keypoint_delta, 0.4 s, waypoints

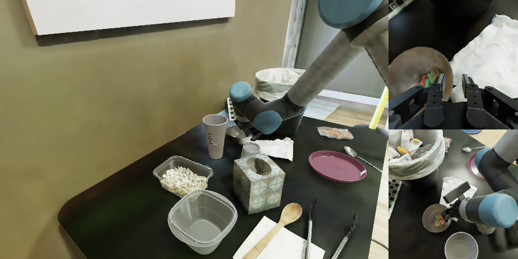R 228 484 846, 29 84 45, 71 13 -70, 28. Camera 553, -2 47 88, 100 4 0

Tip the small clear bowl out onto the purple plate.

R503507505519503481480496519
